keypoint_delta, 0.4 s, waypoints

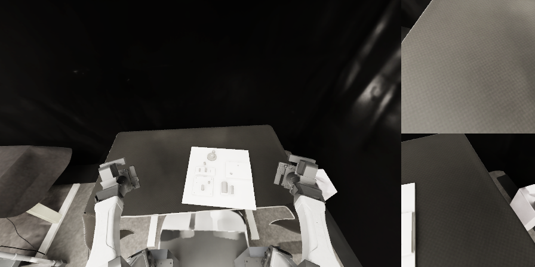R 386 702 364, 24 64 72, 95 0 -32, 74. L -356 713 353, -24 69 68, 94 -2 35, 73. Camera 865, -1 72 70, 100 2 0

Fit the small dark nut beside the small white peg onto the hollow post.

R500499500504501498496501501 L498493494499492509490488507
